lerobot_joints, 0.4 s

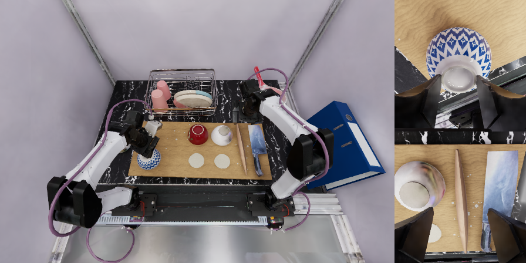R joints 18 97 81 -53 9 18, 350 -203 146, 40 -3 -92, -3 -100 2, 77. L joints -11 70 51 -55 7 19, 208 257 109, 24 -17 -96, -52 -85 1, 49. Camera -121 11 854, 51 1 -86, 0 -100 -1
{"right_j1.pos": 18.4, "right_j2.pos": 97.0, "right_j3.pos": 81.3, "right_j4.pos": -52.8, "right_j5.pos": 8.6, "right_j6.pos": 17.9, "right_grip.pos": 88, "left_j1.pos": -11.4, "left_j2.pos": 69.8, "left_j3.pos": 50.7, "left_j4.pos": -55.5, "left_j5.pos": 6.8, "left_j6.pos": 19.2, "left_grip.pos": 57}

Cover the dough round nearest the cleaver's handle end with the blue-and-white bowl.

{"right_j1.pos": 7.2, "right_j2.pos": 91.1, "right_j3.pos": 81.1, "right_j4.pos": -57.3, "right_j5.pos": 2.7, "right_j6.pos": 6.1, "right_grip.pos": 89, "left_j1.pos": -26.3, "left_j2.pos": 72.2, "left_j3.pos": 56.7, "left_j4.pos": -56.3, "left_j5.pos": 1.5, "left_j6.pos": 2.9, "left_grip.pos": 39}
